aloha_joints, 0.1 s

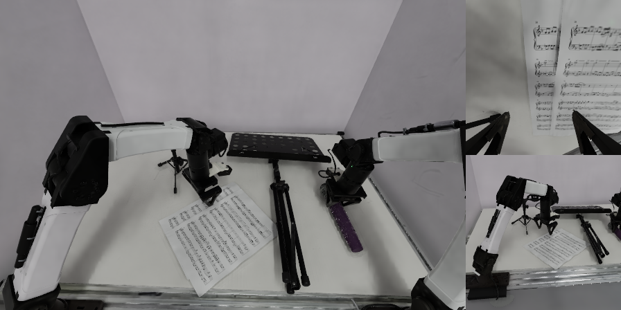R joints 10 106 65 -47 -2 9, 320 -341 28, 2 3 -100, -1 100 3, 41. L joints -42 130 109 -68 0 10, 327 105 57, -1 0 -100, -80 -61 0, 93. Camera -88 6 591, 75 0 -66, 2 -100 2
[-0.740, 2.264, 1.894, -1.189, 0.006, 0.179, 0.99, 0.169, 1.847, 1.135, -0.822, -0.031, 0.164, 0.44]

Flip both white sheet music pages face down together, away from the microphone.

[-0.741, 2.275, 1.847, -1.183, 0.009, 0.189, 1.00, 0.165, 1.852, 1.128, -0.845, -0.005, 0.169, 0.00]
